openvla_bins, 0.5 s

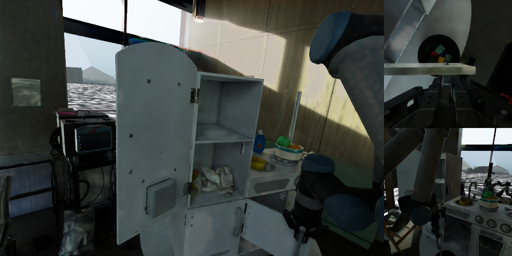R 368 366 630, 5 93 38, 79 19 -58, 13. Camera 780, 8 -97 -21

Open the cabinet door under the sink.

112 130 115 125 154 133 0
